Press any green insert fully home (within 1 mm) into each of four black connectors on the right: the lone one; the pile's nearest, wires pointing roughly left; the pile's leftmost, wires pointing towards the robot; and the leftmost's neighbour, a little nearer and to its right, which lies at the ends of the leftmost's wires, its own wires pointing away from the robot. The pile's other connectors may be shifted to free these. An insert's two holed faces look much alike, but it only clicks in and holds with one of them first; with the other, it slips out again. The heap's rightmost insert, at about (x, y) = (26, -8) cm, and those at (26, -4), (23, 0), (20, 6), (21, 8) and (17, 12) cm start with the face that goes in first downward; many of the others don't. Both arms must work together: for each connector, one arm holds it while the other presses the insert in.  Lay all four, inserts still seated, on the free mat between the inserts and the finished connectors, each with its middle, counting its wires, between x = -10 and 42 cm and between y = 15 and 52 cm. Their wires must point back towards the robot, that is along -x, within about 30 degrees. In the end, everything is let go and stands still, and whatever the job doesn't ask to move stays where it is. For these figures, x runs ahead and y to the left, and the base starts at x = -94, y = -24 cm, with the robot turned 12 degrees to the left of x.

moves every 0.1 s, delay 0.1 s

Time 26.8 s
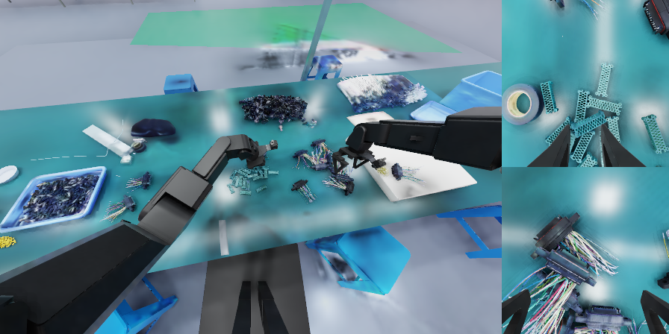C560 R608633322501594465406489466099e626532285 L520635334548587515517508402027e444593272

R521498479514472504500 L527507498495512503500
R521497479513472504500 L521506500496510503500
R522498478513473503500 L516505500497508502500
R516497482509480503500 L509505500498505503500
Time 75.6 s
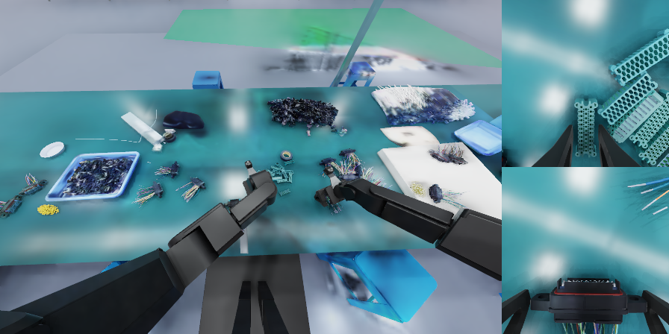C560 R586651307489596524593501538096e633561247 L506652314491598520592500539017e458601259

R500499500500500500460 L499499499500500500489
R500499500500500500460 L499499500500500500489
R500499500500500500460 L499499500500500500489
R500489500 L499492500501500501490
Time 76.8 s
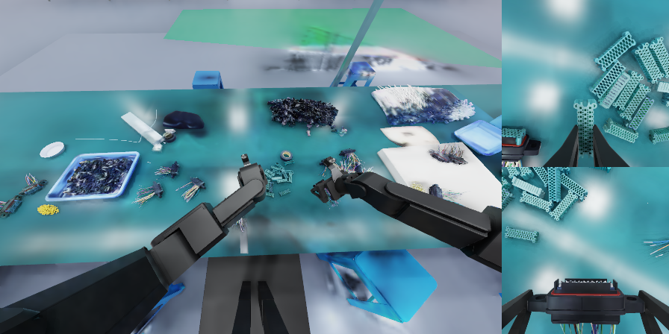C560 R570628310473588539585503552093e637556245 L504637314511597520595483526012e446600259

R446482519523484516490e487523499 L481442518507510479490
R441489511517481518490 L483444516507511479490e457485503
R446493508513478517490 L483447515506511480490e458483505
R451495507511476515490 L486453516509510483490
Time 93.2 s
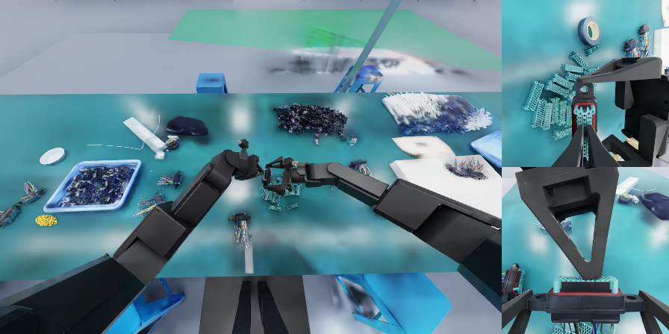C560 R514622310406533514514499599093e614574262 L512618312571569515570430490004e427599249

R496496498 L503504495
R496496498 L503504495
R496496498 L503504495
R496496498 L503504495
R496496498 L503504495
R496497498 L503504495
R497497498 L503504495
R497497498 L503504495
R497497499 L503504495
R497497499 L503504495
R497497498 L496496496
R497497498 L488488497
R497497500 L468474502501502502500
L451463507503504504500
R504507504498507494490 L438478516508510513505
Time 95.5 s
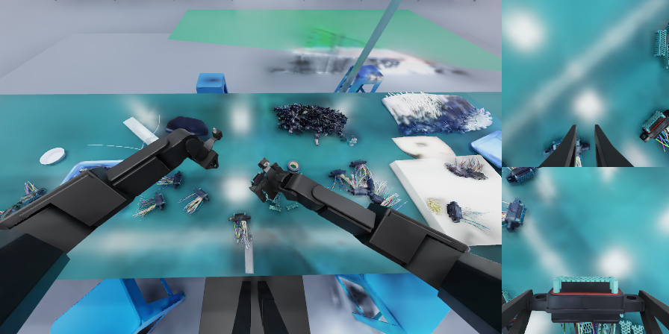C559 R505628310442568545563503577093e602592253 L463624324526596509576486436016e393572266

R491516493486527491490 L463506511504506512500e487475507
R489518493485527492490e445526485 L481501506503503506500e491481506
R489522491484526491490e443522487 L488497504501501504500
R493526493484527491490 L494496503
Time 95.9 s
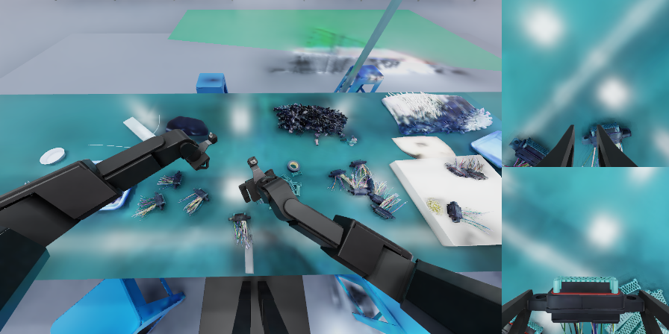C559 R501631308469582548588505547093e582603249 L453628327514598511570498429019e389565269

R495527494484526490490 L494496503
R495534496488518492490 L494496503
R493541498491511494490 L495495503
R500546497493506494490 L495496502e496488504
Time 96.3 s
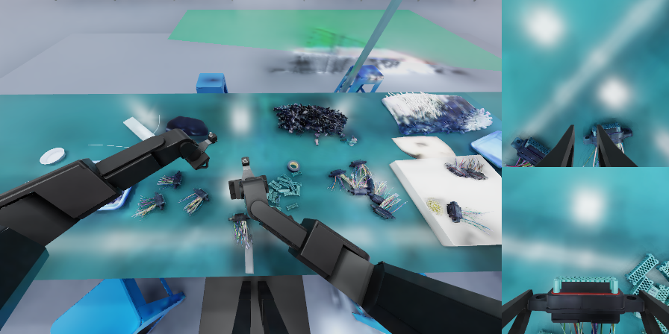C559 R495638308489590542598504518093e563607248 L452628327513598511570499429019e389564269

R501546496495503496490 L496497501e496488504
R504534495495501497490 L498497500
R507525494495501496490 L502498499
R507517497497501497490 L503499499
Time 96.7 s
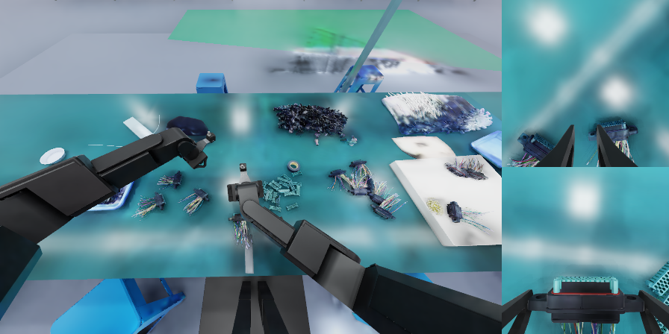C559 R494649308493592539599502514093e558608246 L450627328511599512570501429019e388562270

R506515497498501498490 L503499499
R506513496497501498514e504498503 L503499499
R507511494497501498508e505498504 L502499500
R508509496498500497508 L502499499
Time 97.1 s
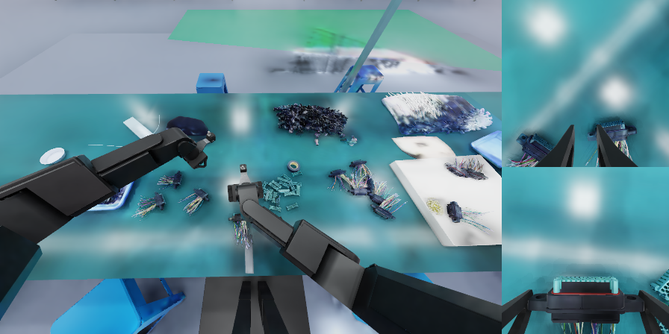C559 R493652308492592538599503513095e557608246 L450627328512599512570500429019e388562270

R509508498498499497500 Le499494503
R509508499498500497500 L501498500e499494503
R510508499499500496500 L498497501
R509507499499500497500 L498497501
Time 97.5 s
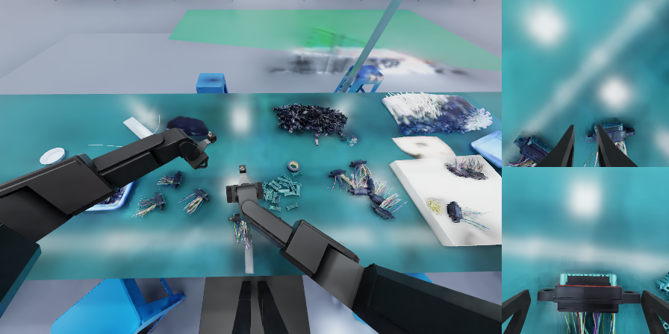C559 R492652307492592538599503513099e557608247 L451628328512599511570499429019e388561271

R509505499 L498498500
R507503500
R503501500 L500498500
L501498500
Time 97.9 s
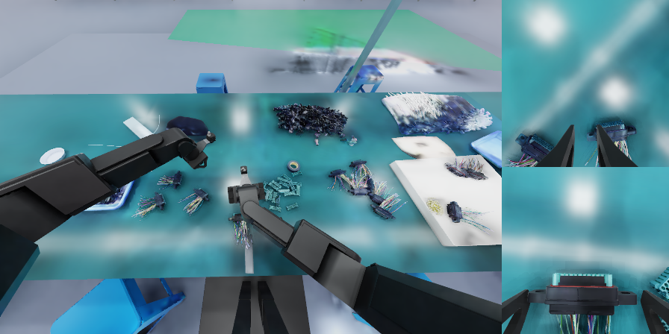C559 R494653307494592538599501514100e558608247 L450628328512599511570500429019e388561271

L502498500
hold
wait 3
R497489500501500500500
R492479499503500500500
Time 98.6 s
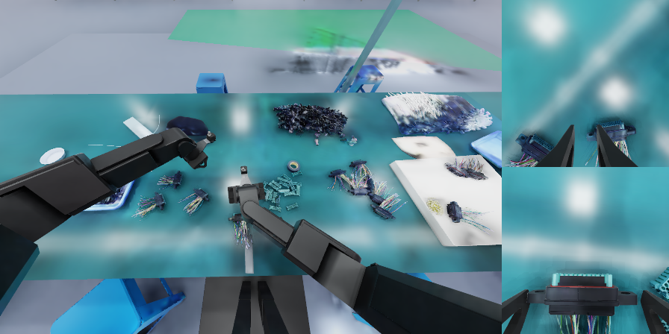C559 R494654307494593537599501514100e558608247 L451627328512599512570500429019e388560271

R494465502509497501500
R496456502511495502500
R518466501506484499496 L505500500500502500500
R534479501499473496500 L509500499501505500500
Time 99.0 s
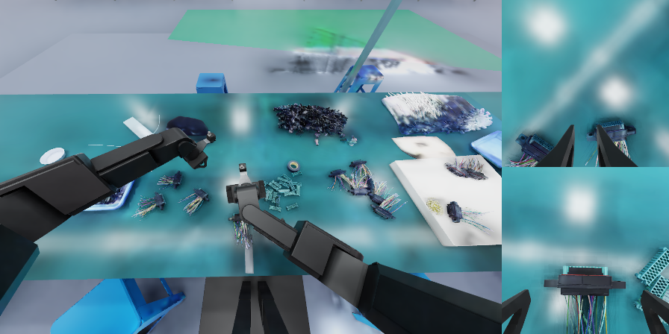C559 R494645306494590543599499515100e560607248 L451627328512599512570500429019e388560271

R552485504498470493492 L517502497501510500500
R552483506498470493495 L526503496501514500500e511499515
R544481501497469494493 L537505495500517500500e517502521
R543482501498469494500 L538505495501520501500
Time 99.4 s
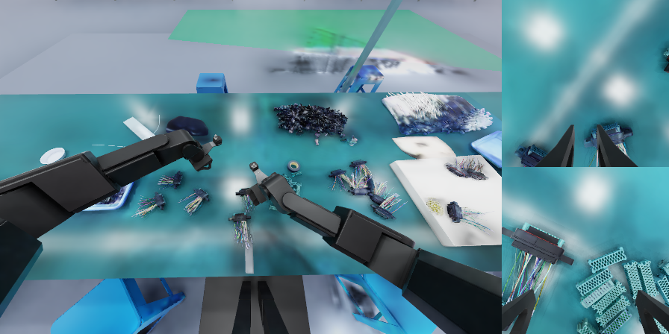C560 R513638303485594530580494559090e590594255 L457625323514599510559500419019e390558272

R546484502498469493493 L539507495501520501500
R548486501497469492495e549448523 L536509495500519501500
R547487502497469492493e542447522 L534509498500519502500
R548487502497469492500 L533509499501518502500
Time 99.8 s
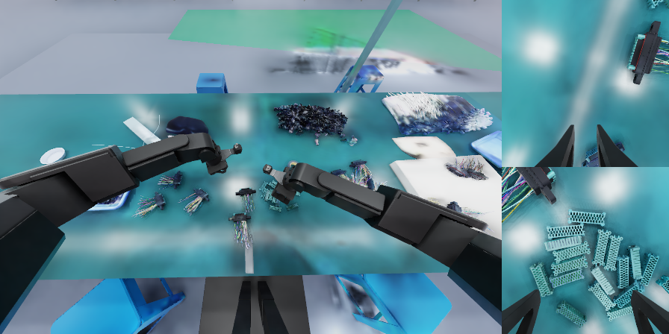C560 R532633302484598516544493590081e611576263 L473627319517598507532501405019e399560279

R547490501495470492493 L534509498501518502500
R550493501495470491495 L534510497500519502500
R551494503496470492494 L535510498500519502500
R552495502497471492500 L535509500501518502500
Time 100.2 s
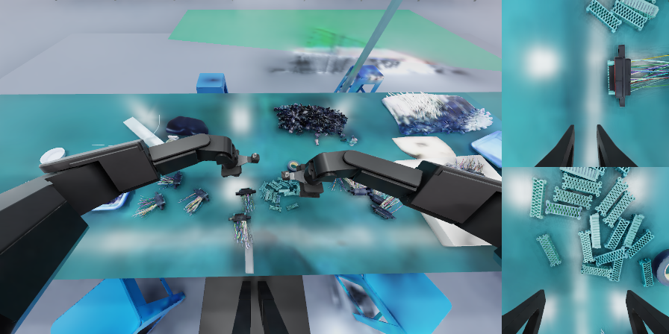C560 R551629301490599503497497600072e622558268 L488630316517598503503502400019e409561288

R557498503499470494500 L534510499501518502500
R558499502500469497500 L534511498501518502500
R561499501500471498500 L534512499501518503500
R558497500499471499500 L534512499501518503500
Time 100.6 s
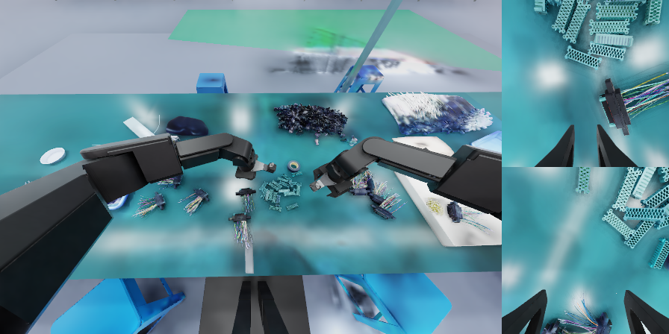C560 R574629301496600497451501587069e629545268 L502632314517599499474504404019e423561295

R553493501500469500500 L535512500501518502500
R551494495500466500500 L534513499501518502500
R555499487497466498500 L532513500501517503500e546500509
R559502486497468497500 L532512499501517503500e547499507
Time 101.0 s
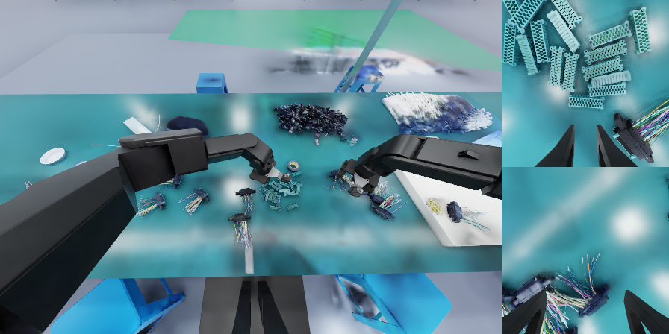C560 R594628304496600499421498561069e634532265 L515636311516599496450505413019e438561301

R559502491498470498500 L526514501501512502500
R563502493498471497500 L518517502501508502500
R550517496499481496500 L505522504500503503500
R534531498499490497500 L498525505500500503500
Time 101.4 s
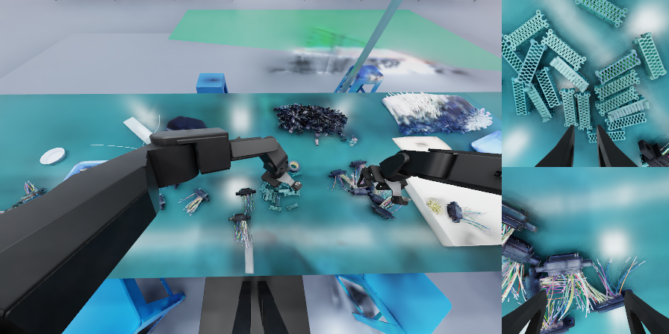C560 R618628301498600496401499514069e639522259 L527641310515599494432506427019e454561302

R511540498498494499500 L496522503
R499545498497497498500 L497518501500498502500
R491533499498497500500e489525515 L498515498
R492521499e493518508 L500513495
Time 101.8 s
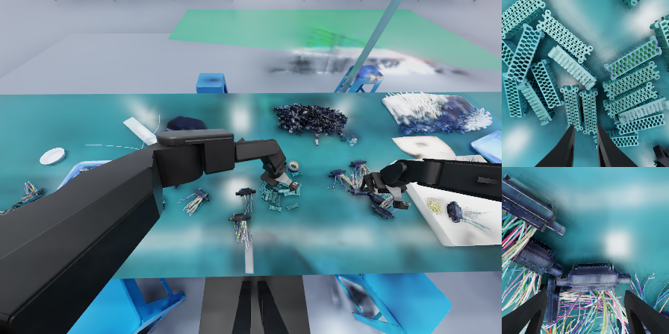C559 R626642303501600497400501509069e637529264 L527648315514599495432506427019e457564305

R494509500 L499510494
R494504503 L499508496
R491503503 L500507496
R491503502 L499507496
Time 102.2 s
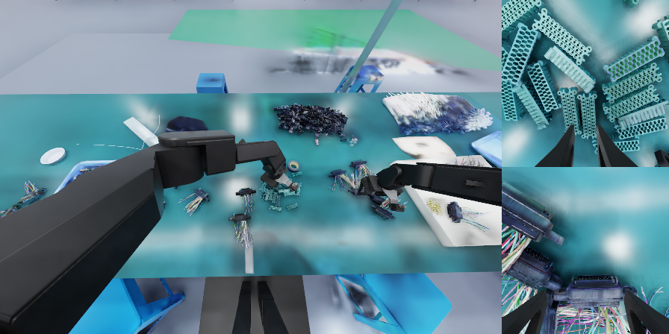C559 R627647302501600495400502509069e636533265 L527650315514599495432506427019e458564305

R490503502 L499507496
R490503502 L500505496
R491503502 L500502498
R493502501
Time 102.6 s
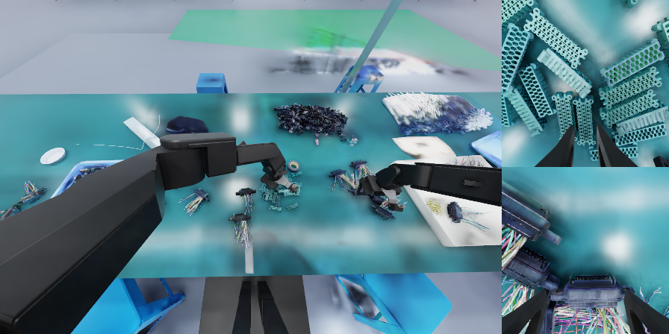C559 R625647302501600495400501508069e636533265 L527652314513599495432505426019e458565304

R497500500
hold
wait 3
R500503500502499500500
R500508500505497500500
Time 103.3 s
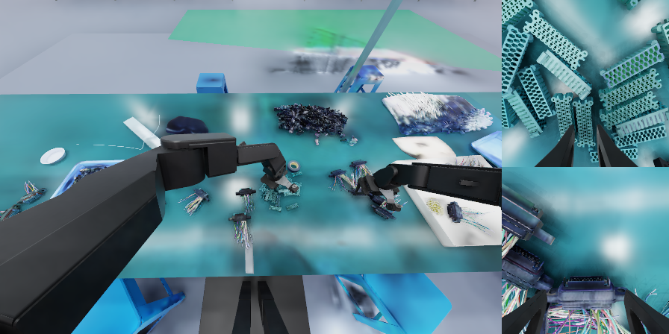C559 R624648303501600496400501507069e635534266 L527652314513599494432505426019e458565304

R500510498503498500500
R500510497
R500510501
R500511501
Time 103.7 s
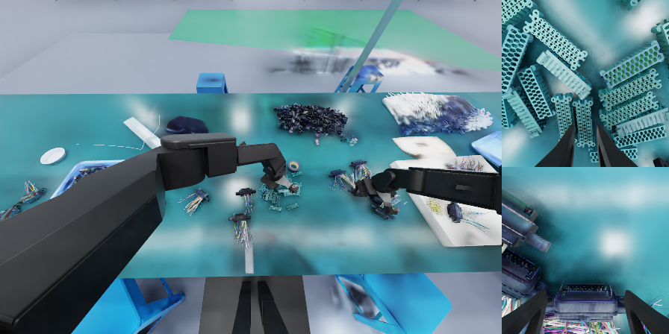C559 R624652302501600499400501504069e635536266 L527652313513599494432505426019e458565304

R501509500
R502507500
R502503500501501500460
R502501500500501500460
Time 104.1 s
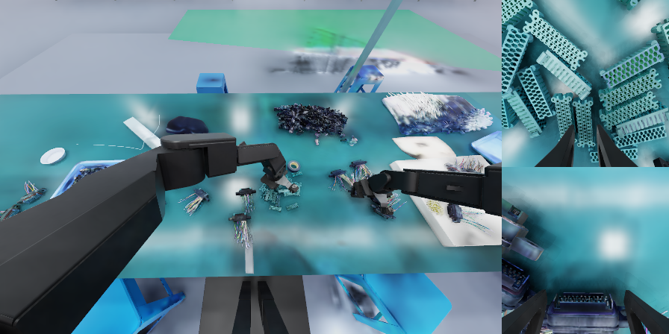C559 R624655303501600500400501503065e633539268 L527652313513599494432505426019e458565304

R501500498500501501460
R501500499500501501460
R501500498499501500460
R497499498
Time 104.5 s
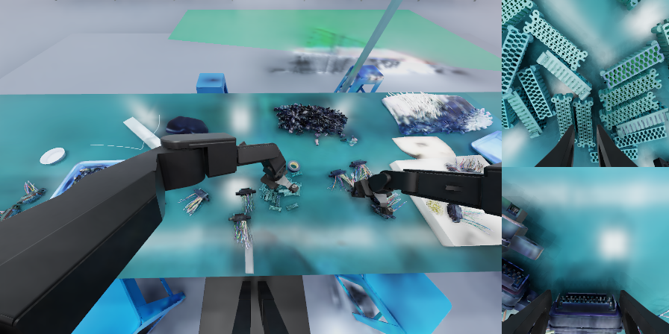C559 R624655303501600500400501503061e633539268 L527652313513599494432505426019e458565304

R493497498
R488497496
R484496495
R484497492
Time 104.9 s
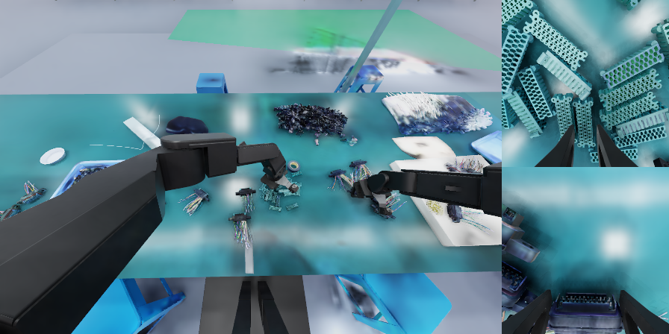C559 R623655302503600500400503504061e633539268 L527652313513599494432505426019e458565304

R486497490
R493498490
R496499490
R500500492
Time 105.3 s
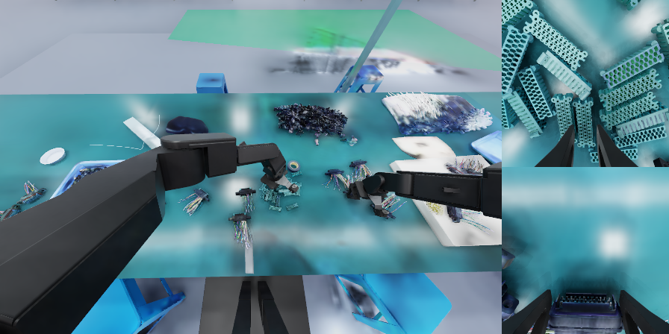C559 R618655301502600501400502503061e633539268 L527652313513599494432505426019e458565304

R501500493
R501500492
R501500493
R501500493499501501514
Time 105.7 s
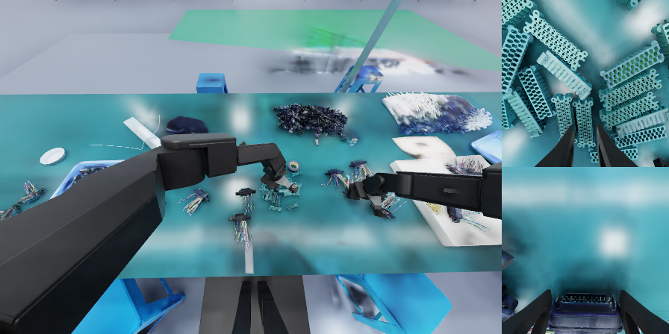C559 R618655301502600501400502503061e633539268 L527652313513599494432505426019e458565304

R501500494499501501509
R502499493499501501508
R503498497
R504497498
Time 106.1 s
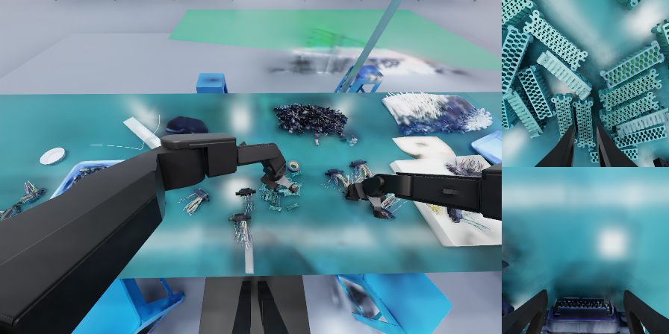C559 R617656300500600501400500503068e633539267 L527652313513599494432505426019e458565304

R504497499
R502491500500500500510
R500484501500500500510
R501479506500501499519
